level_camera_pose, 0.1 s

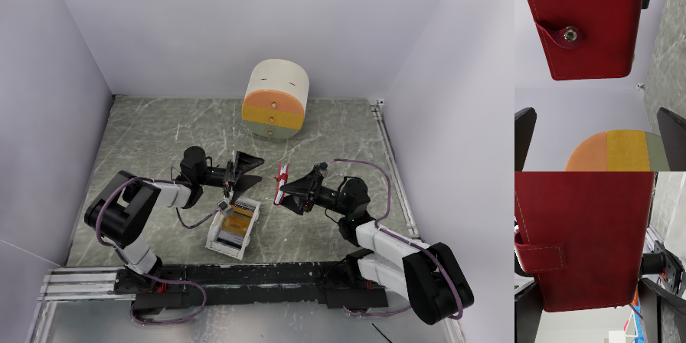R 106 739 371, -93 1 38, 0 100 -2, 73. L 36 742 442, 99 1 -13, -1 100 -2, 91. Camera 938, 4 86 51, 100 -4 0
R526685343407501538500600498073 L509686360599501487499600498091

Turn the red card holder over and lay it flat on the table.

R527685343408501538501600498051 L510685360
